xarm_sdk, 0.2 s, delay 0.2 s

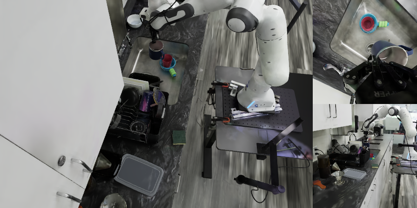R 609 -265 171, 7 -2 -100, -48 88 -5, 5. Camera 472 771 1187, 6 -50 -86, -99 -12 0
arm.set_servo_cartesian([608.6, -264.7, 171.3, -177.1, 2.9, -151.1])
arm.set_gripper_position(53)

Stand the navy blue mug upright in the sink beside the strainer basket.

arm.set_servo_cartesian([635.1, -311.0, 142.2, -179.7, 2.5, -156.1])
arm.set_gripper_position(3)
